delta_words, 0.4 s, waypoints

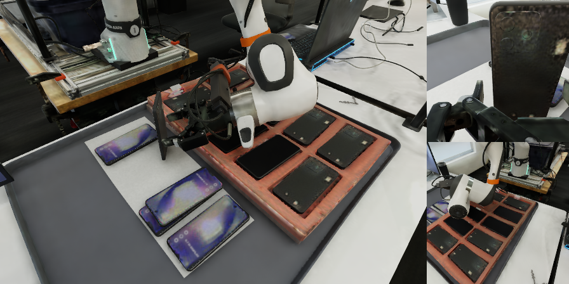R -108 383 439, -95 31 -3, -3 1 100, 88. Camera 466, 1 69 72, 100 -2 0

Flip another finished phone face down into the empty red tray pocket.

R left 5 down 1 away 3 tipaway 1 tipright 2 open 1
